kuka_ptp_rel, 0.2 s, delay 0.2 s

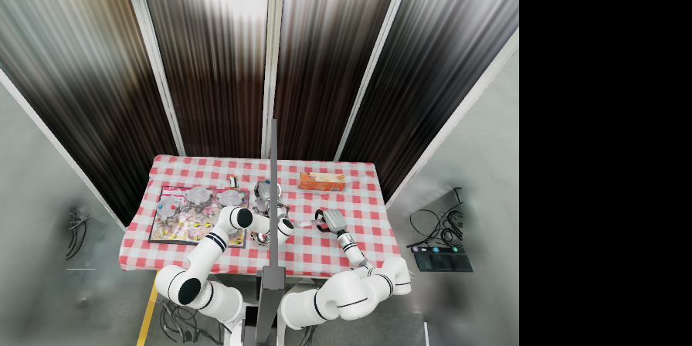R joints 24 -95 12 -59 -98 62 14, 415 -227 74, 7 74 -67, 89 26 38, 24, tips -22 100 109, -39 121 136, -35 88 77, -47 85 61, -66 89 51. L joints -113 -111 -16 -56 -48 75 75, 469 7 124, 0 -1 -100, 100 7 0, 93, tips 9 76 135, 22 156 141, 29 86 94, 42 85 73, 60 88 60. Camera -195 20 1352, 56 2 -83, 7 -100 2

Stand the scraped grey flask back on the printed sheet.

R: GRIP(0.0)
L: PTP_REL {A1 3.91, A2 5.28, A3 3.42, A4 -12.71, A5 5.49, A6 1.18, A7 -6.30}
L: GRIP(68.7)
